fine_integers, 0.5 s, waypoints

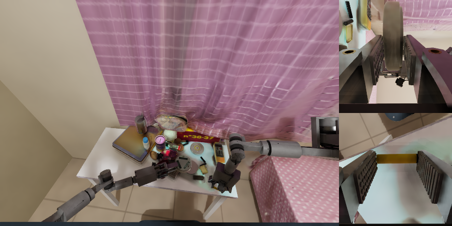R 315 -251 52, -1 -1 -100, 47 88 -2, 43. L 391 -26 134, 32 -95 0, 1 1 100, 21. Base. Camera 58 0 825, 73 0 -68, 0 -100 0
31549,-25096,5230,-7540,-30407,209,4315,39065,-2610,13352,15484,2711,2467,2064,0,0,0

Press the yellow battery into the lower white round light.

35938,-15753,17646,-14349,-27941,116,3803,39048,-2616,13339,15485,2720,2456,0,0,0,-4
